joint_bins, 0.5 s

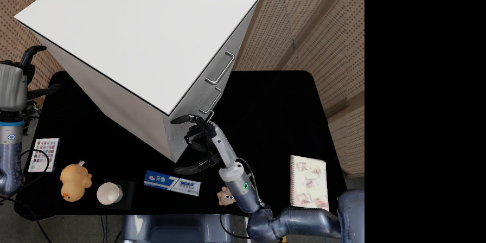R joints 44 -88 13 -105 -92 89 38, 322 -26 484, -32 85 43, 87 7 49, 93, tips -12 80 135, -17 157 142, -21 85 84, -35 80 71, -51 87 61. L joints -36 -66 -16 -76 76 86 -5, 542 314 454, 75 -44 -49, 54 -2 84, 90, tips -18 82 134, -12 158 137, 6 84 83, 22 84 71, 39 90 64. Camera 218 -34 886, 38 -1 -93, 0 -100 1

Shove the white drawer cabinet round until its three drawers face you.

128 128 128 128 128 128 127 253 128 128 128 128 128 128 128 128 128 128 128 128 128 128 128 135 141 136 133 149 131 93 255 128 128 128 128 128 128 128 128 128 128 128 128 128 128 128
